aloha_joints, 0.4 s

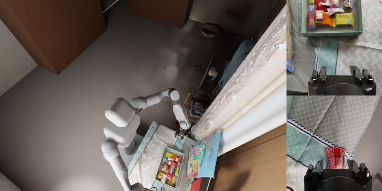R joints 23 61 -127 67 119 -26 -5, 459 -323 13, 0 2 -100, 42 -91 -1, 59. L joints -33 -42 108 -81 -43 12 39, 461 301 130, 0 -20 -98, -100 -8 2, 56. Camera 367 -347 1858, -25 47 -84, 88 47 0
[-0.573, -0.725, 1.889, -1.408, -0.752, 0.211, 0.686, 0.64, 0.407, 1.062, -2.219, 1.173, 2.080, -0.446, -0.094, 0.68]

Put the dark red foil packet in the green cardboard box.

[-0.573, -0.725, 1.889, -1.408, -0.752, 0.211, 0.686, 0.64, 0.409, 1.064, -2.219, 1.175, 2.083, -0.446, -0.089, 0.61]
